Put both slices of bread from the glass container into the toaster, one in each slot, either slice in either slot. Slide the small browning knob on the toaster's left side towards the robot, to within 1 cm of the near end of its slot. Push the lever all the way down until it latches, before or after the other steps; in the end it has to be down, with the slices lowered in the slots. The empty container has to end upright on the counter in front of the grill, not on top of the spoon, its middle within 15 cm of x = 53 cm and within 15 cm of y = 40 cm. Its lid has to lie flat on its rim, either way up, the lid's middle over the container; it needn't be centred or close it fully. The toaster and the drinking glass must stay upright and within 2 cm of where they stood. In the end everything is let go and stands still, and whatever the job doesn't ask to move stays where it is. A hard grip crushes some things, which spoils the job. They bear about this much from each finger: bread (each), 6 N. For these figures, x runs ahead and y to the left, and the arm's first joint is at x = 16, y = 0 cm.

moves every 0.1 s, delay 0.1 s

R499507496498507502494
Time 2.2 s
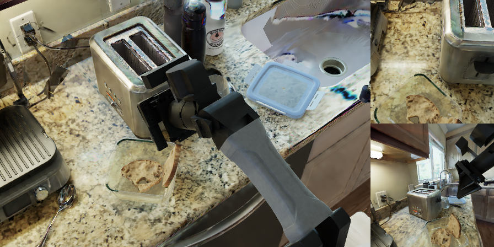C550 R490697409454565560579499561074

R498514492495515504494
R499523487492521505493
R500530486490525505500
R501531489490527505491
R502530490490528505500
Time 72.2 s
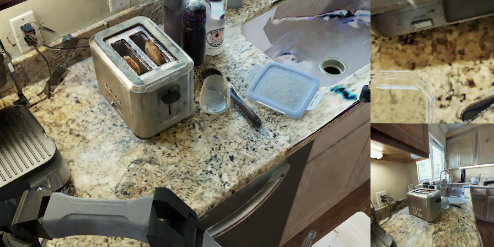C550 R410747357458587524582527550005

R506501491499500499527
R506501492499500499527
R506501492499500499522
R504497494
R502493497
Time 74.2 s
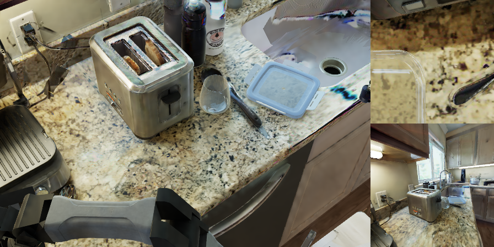C550 R416746353464591522584521550032

R512456527512499501500
R511462540516498499500
R510470543517497497500
R512476550518498495500
R513481553519498493500
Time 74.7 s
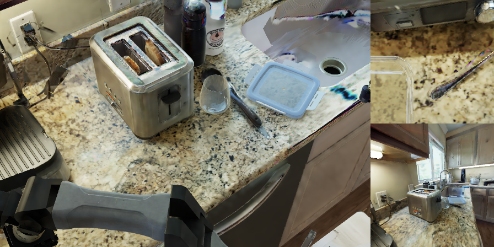C550 R422734361467588533583511555032

R512488549517497492500
R512494550518497491500
R514499551518497489500
R514502549517497488500
R515504551517498488489
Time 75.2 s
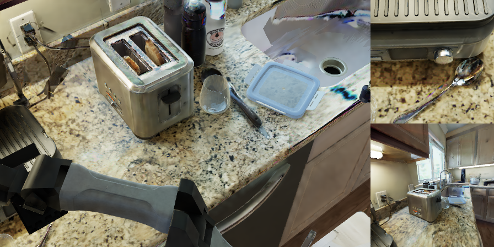C550 R428728377473582549581492558032

R515505552517498488489
R518508552517498487500
R521508552517498487500
R523504552517497487500
R524498551517497488500
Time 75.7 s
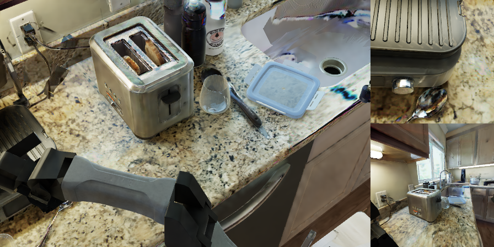C550 R432734394481575564577471557021

R525494551517497488489
R526494551517497488489
R526496550517498487500
R527498549516498486500
R527498549516498485500
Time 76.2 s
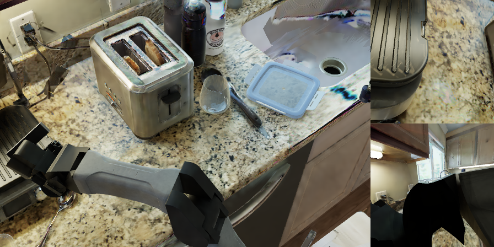C550 R438736412485562577572454552010

R527498548516498485500
R528497548516498485490
R529497547515498484490
R528497543514498484500
R524496532510499486500
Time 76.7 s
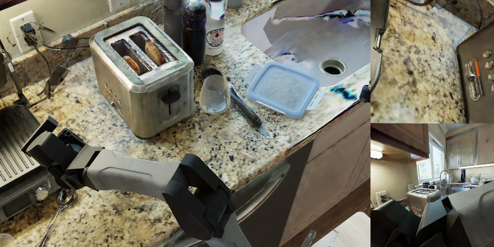C550 R444739430488547588565437542000

R522495526509499487500
R517495524508499490500
R517496523507500491500
R517497522506500491500
R516498520506501493500
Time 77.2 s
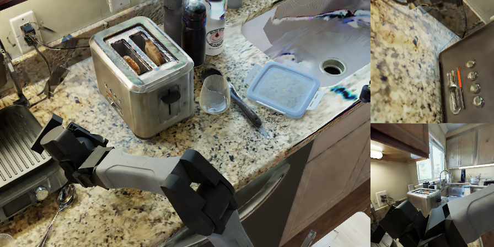C550 R447738439490539592558428537000

R514501516504501493500
R513502515503501493500
R512502515503501494500
R512504515504501494500
R513506514503501494500
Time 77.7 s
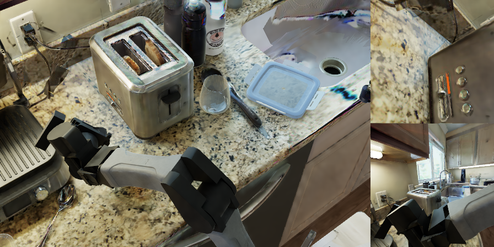C550 R449737443489533594556424533000

R512507511501501494500
R510507509500502495500
R508506508500502496500
R507506507500502497500
R507506507500502497500
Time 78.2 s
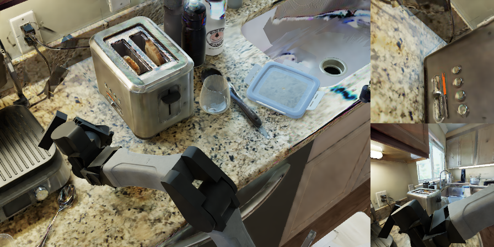C550 R450737444490533594554422533000

R507506507500502497500
R506506506500502497500
R504506504
R501506502
R499505501
